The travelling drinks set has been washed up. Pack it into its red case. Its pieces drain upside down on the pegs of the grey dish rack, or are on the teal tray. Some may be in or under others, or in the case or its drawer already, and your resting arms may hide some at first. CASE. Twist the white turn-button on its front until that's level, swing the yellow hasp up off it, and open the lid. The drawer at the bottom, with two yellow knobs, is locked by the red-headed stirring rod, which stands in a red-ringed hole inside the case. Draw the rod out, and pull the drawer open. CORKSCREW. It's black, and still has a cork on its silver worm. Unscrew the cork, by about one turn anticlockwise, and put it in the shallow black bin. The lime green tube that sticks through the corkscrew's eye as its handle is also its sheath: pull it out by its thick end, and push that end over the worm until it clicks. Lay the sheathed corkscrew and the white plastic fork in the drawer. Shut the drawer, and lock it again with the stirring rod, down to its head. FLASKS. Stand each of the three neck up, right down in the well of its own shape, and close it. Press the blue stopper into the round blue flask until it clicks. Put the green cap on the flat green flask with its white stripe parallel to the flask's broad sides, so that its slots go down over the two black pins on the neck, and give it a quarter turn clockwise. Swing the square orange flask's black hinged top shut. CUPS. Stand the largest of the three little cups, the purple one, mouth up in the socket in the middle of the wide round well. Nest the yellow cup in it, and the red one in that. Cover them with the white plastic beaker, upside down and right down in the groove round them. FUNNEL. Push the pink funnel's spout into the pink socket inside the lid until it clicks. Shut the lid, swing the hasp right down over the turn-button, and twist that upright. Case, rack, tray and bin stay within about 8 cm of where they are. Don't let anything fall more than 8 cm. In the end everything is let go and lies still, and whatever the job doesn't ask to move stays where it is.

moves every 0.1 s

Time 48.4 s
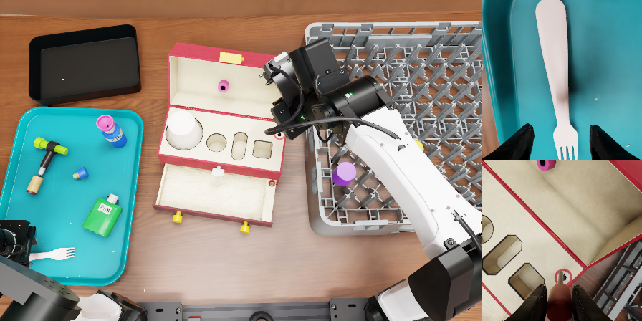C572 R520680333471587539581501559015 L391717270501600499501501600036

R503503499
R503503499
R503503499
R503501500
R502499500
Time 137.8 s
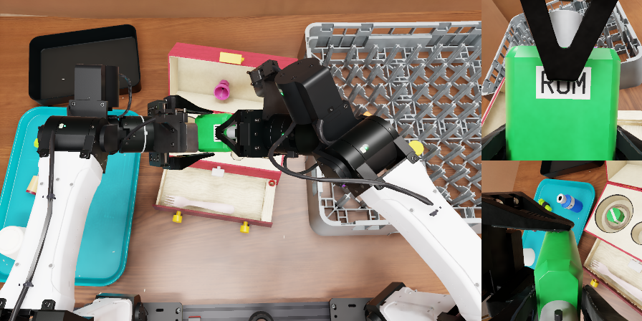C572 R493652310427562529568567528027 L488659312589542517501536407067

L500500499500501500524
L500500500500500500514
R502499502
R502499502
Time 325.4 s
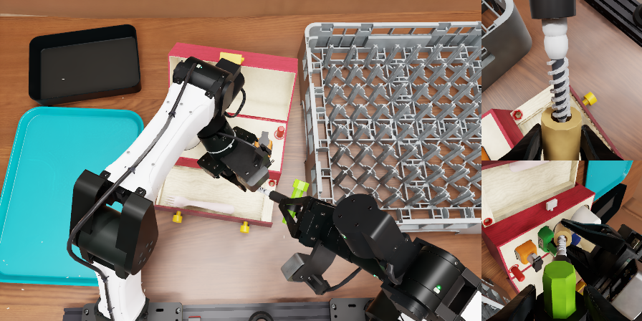C572 R520670284443563552428431504029 L505687298542579456429499430022

R505495497
R505494497
R505493497
R505493497
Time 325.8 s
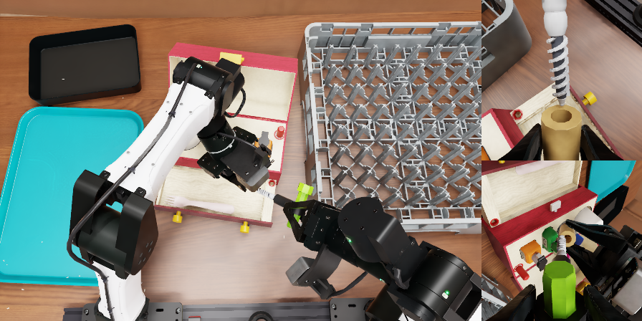C572 R522670282443564552427432505029 L504687298542579456429499430022

R504490498
R504487498503500503500
R504487498503500503500
R504488498502500502500
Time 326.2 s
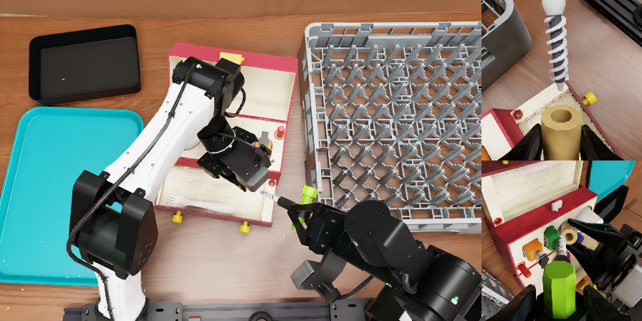C572 R523668281443564552427432505029 L504687298542579456429499430022

R504488498
R504489499503500502500
R502490500503500503500
R501492501503500502500
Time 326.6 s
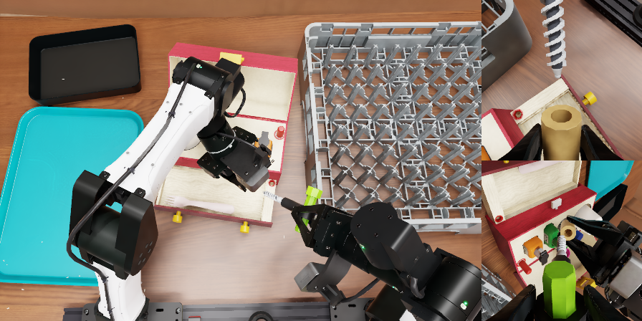C572 R525667280443564552428431505029 L504687298542579456429499430022

R500493501
R500493501
R500494501
R500495501
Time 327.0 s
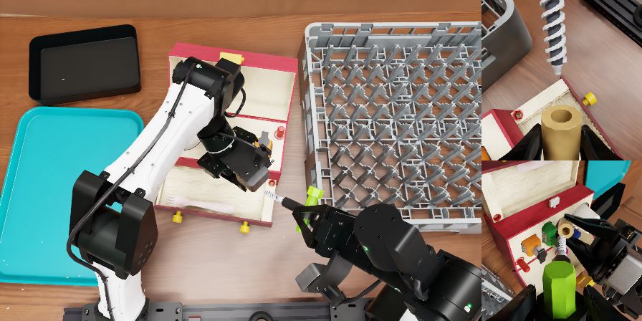C572 R525666280443563553428431505029 L505687298543579456429499430022

R499496501
R499497501
R499498501
R499498501
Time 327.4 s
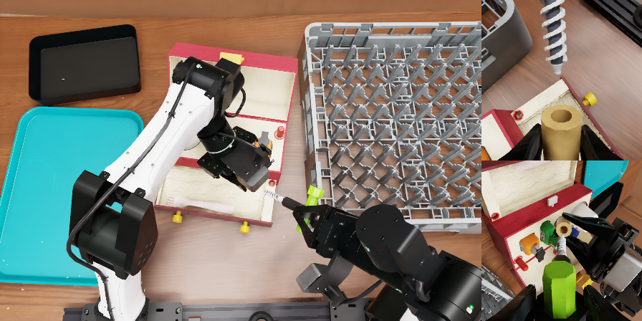C572 R525665280442562553428430504029 L505687298543579456429499430022

hold
hold
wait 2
L494486520509494499500
L488471539519488499500
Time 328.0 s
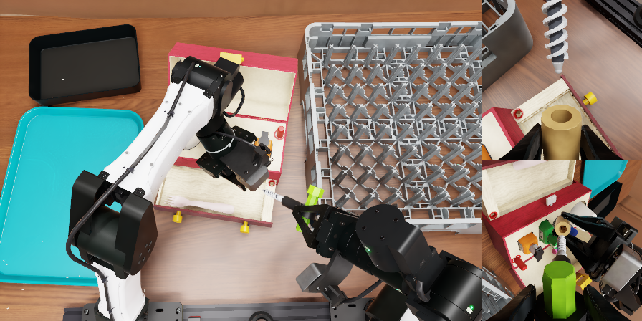C572 R525665280442562553429430503029 L504686299544579458431500428022

L481456558528482499500
L477445566533479499500
L472443564532477500500
L468445561529475501500
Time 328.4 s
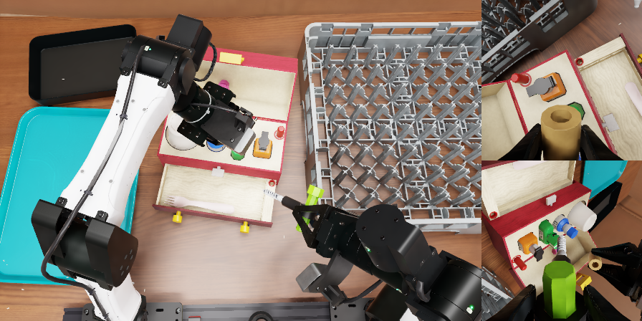C572 R525665280442561554429430503029 L497671319553585496449528419022

L462452561525472502500
L457457563522470502500
L451479567515468504500
L448499570509468505500
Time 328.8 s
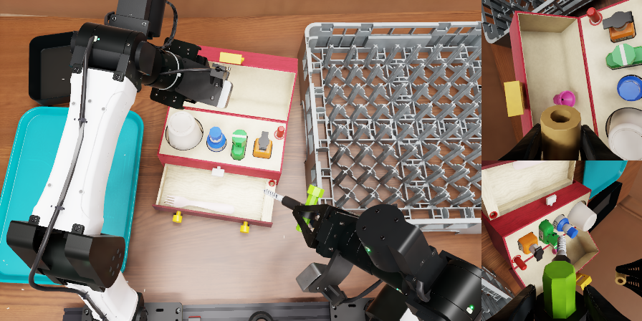C572 R525665280442561554429430503029 L485659339549582531474547416022

L444513570504467505500
L440523569502467504500
L435521564503466503500
L433515559505466503500
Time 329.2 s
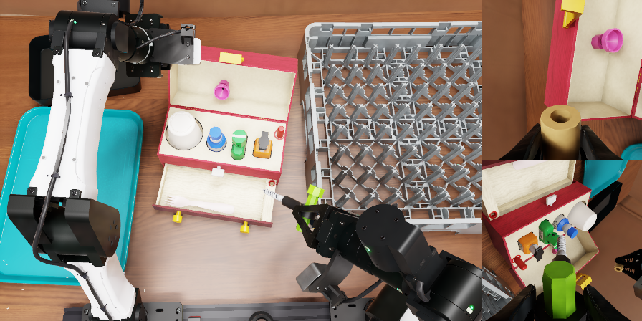C572 R525665280442561554429430503029 L467665359534581548501550414022

L430512554505467502500
L428514552505467502500
L427523548503468501500
L427530545502469501500
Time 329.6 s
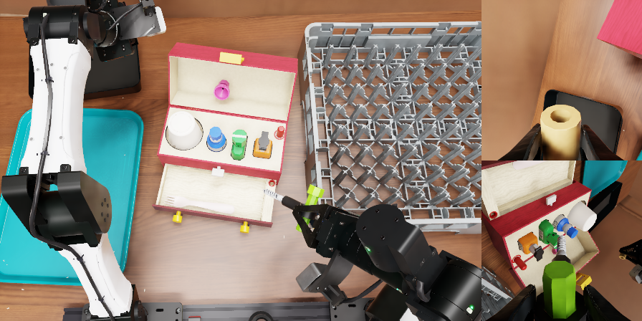C572 R525665280442561554429430503029 L445669374517578560528554421022

L430540539500471501500
L432547536499472501500
L434553530498474501500
L435555527498474501500
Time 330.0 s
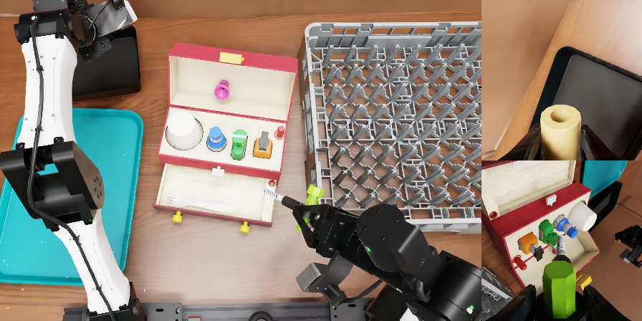C572 R525665280442561554429430503029 L426685383502580560548552429022

L435557521497475501500
L435557518498475501500
L450555514498481501500
L464554511498486501500
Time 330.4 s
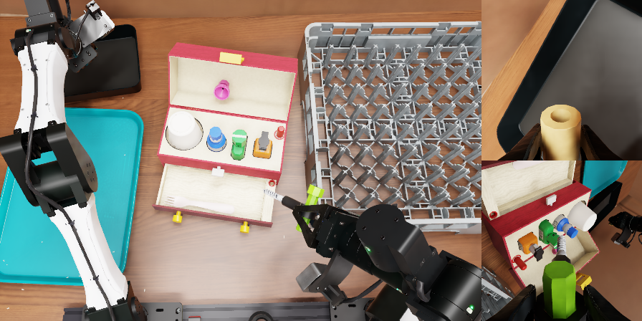C572 R525665280442561554429430503029 L409704387491582556563548439022

L478552507498490502500
L484553503498492502500
L488555497496494501500
L491558494494495501500
